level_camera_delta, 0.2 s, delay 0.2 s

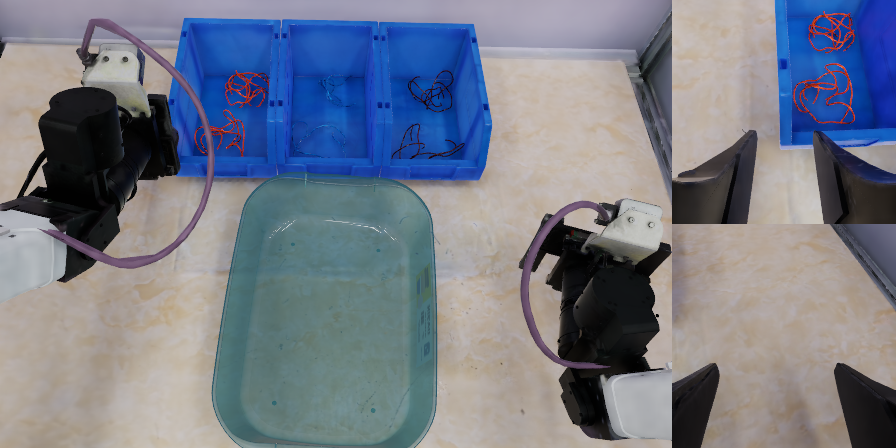R 337 633 343, 30 15 94, 95 -4 -30, 86. L -217 581 459, 5 36 93, 100 -4 -4, 41. Camera 725, 3 87 49, 100 -3 0

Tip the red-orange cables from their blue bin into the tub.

L502521533500500500499
